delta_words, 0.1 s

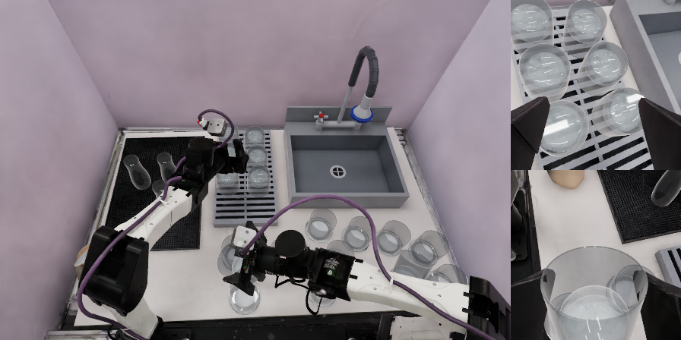R -48 719 238, -92 33 21, 20 -6 98, 77. L -61 733 566, 38 33 86, 92 -26 -30, 85. Camera 934, 1 82 57, 100 -1 0

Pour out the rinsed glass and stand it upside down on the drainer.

R right 8 up 32 away 45 tipaway 1 cw 7 tipleft 6 close 41 L right 28 up 15 away 6 tipnear 3 cw 1 tipright 9 open 1
